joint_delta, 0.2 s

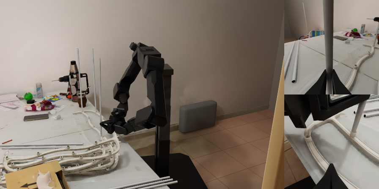R joints -26 17 91 -98 -29 -22 18, 366 141 25, 39 81 -45, 90 -43 1, 0. L joints 13 -58 -74 108 49 27 38, 443 203 102, 86 -51 3, -51 -86 -1, 9. Torso joints 80. Base. Camera 468 1899 910, -15 -93 -34, -99 16 0

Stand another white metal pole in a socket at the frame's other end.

R498503500502498498512500 L498503499495501497505491 B500500500
